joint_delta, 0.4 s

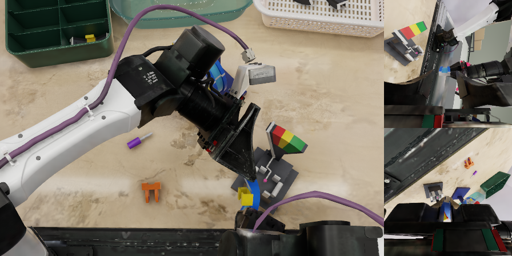R joints 88 64 60 -65 10 -70, 71 -80 176, 18 35 -92, 38 84 39, 15. L joints -47 101 86 -38 59 -18, 156 -81 225, -42 -81 -42, -52 -16 84, 62. Camera -2 -2 848, 33 1 -94, 1 -100 -1

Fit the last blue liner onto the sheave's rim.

R500500500500500500485 L485487470541481484501
